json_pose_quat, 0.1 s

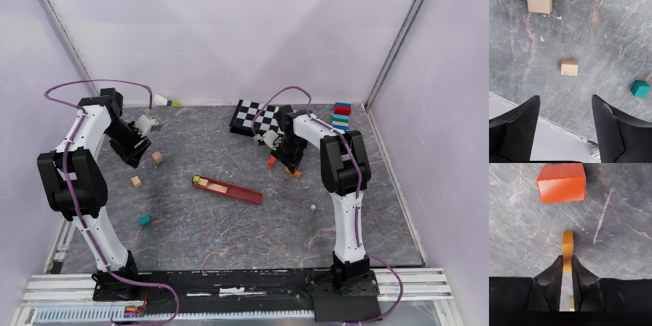R 392 -201 27, 5 7 -100, 83 -55 0, 10. L 376 341 129, 16 -19 -97, -77 -64 -1, 59. Camera -189 -17 906, 57 -1 -82, -2 -100 0
{"right": {"position": [0.392, -0.201, 0.027], "rotation": [0.020, -0.880, -0.473, -0.037], "gripper": 0.010}, "left": {"position": [0.376, 0.341, 0.129], "rotation": [0.049, 0.897, -0.423, 0.115], "gripper": 0.059}}

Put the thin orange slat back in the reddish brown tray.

{"right": {"position": [0.378, -0.161, 0.068], "rotation": [0.012, -0.868, -0.493, -0.050], "gripper": 0.002}, "left": {"position": [0.376, 0.341, 0.130]}}
